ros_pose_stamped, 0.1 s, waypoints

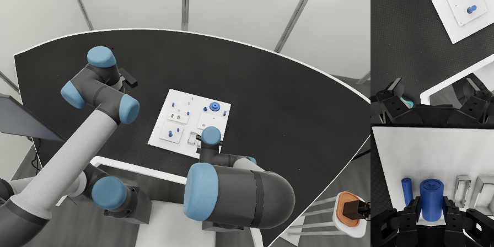R 327 -140 45, 33 -6 -94, 17 98 0, 31. L 326 259 295, -3 2 -100, -64 -77 0, 85. Camera -124 -36 1061, 47 2 -88, 9 -100 2
right_pose: {position: {x: 0.3268, y: -0.1398, z: 0.0451}, orientation: {x: 0.085, y: 0.982, z: -0.017, w: 0.168}}
right_gripper: {position: 0.0306}
left_pose: {position: {x: 0.3258, y: 0.2593, z: 0.2952}, orientation: {x: -0.940, y: 0.340, z: 0.017, w: 0.005}}
left_gripper: {position: 0.0849}

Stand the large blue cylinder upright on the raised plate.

right_pose: {position: {x: 0.3367, y: -0.1389, z: 0.0751}, orientation: {x: 0.062, y: 0.988, z: -0.025, w: 0.140}}
right_gripper: {position: 0.0002}
left_pose: {position: {x: 0.3258, y: 0.2593, z: 0.2951}, orientation: {x: -0.940, y: 0.340, z: 0.017, w: 0.005}}
